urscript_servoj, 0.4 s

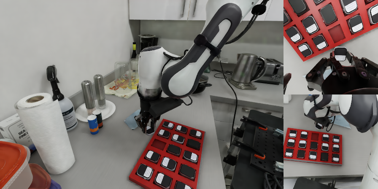R joints 21 33 6 -118 -8 149 46, 516 273 64, -2 1 -100, 22 97 0, 41. Camera 248 645 483, 56 -67 -48, -76 -65 2
servoj([0.3583, 0.5740, 0.1129, -2.0568, -0.1324, 2.5985, 0.7997])
rq_move(135)

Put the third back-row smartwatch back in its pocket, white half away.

servoj([0.3499, 0.4949, 0.1565, -2.2312, -0.2387, 2.7099, 0.6051])
rq_move(251)
